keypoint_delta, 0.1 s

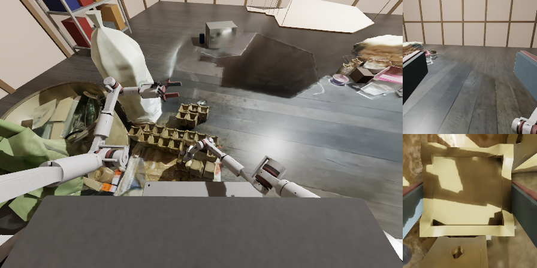R -146 918 387, -43 90 11, 26 0 97, 70. L -108 410 545, 99 -9 -5, -5 -1 -100, 78. Base. Camera 1046, 0 83 56, 100 0 0

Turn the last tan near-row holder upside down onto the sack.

R500500500511500540489500460 L500500500500500495500500504 B500500500
